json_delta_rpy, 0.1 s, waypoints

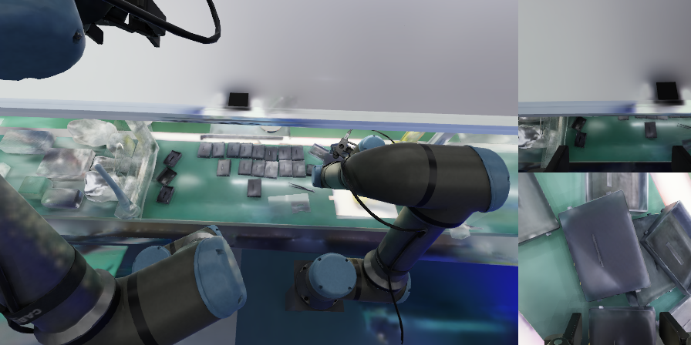R 480 -412 24, 35 -5 -93, 81 -49 33, 68. L 264 177 741, 50 1 -87, -1 -100 -2, 88. Camera -135 -45 1023, 49 1 -87, 4 -100 1

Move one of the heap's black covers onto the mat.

{"right": {"position": {"x": 3.1, "y": 0.2, "z": -1.4}, "rotation": {"roll": 0.0, "pitch": -0.2, "yaw": 0.1}}}
